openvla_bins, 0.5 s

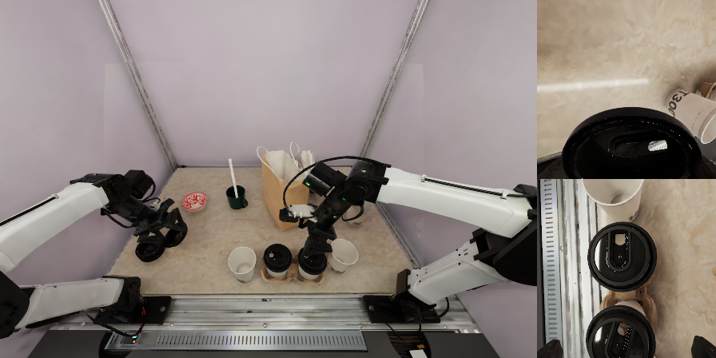R 105 173 515, -44 75 49, 3 -54 84, 94. L -313 178 576, 48 65 59, 87 -45 -20, 90. Camera 663, 0 -77 -64

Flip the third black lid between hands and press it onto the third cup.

117 115 122 114 99 163 255 176 118 111 133 162 93 234
